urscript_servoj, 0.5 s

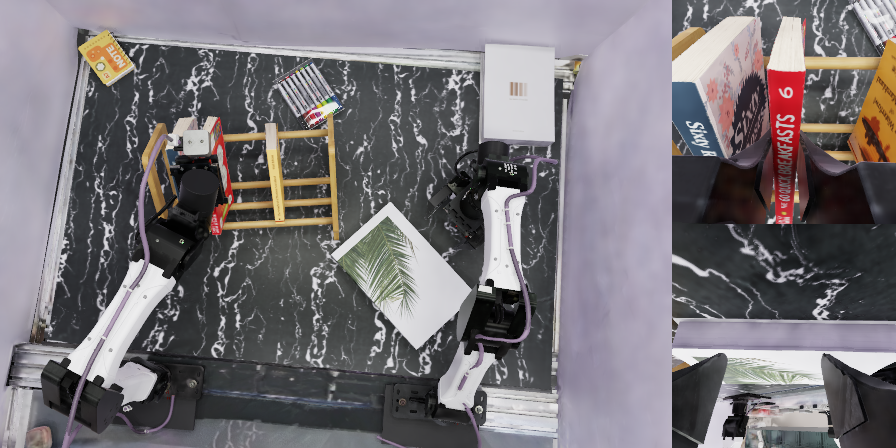R joints -4 128 108 -80 -8 38, 369 -284 69, -16 15 -98, -68 -73 0, 82. L joints -22 92 77 -26 -24 -18, 424 196 198, 79 12 -60, 13 -99 -2, 17. Camera 212 -69 1231, 13 1 -99, 8 -100 0
servoj([-0.0688, 2.2422, 1.8924, -1.3912, -0.1430, 0.6689]) # right
rq_move(32) # right
servoj([-0.3842, 1.5998, 1.3392, -0.4509, -0.4200, -0.3125]) # left
rq_move(208) # left

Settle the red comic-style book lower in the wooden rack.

rq_move(35) # right
servoj([-0.3986, 1.5552, 1.2592, -0.3765, -0.4388, -0.3125]) # left
rq_move(255) # left
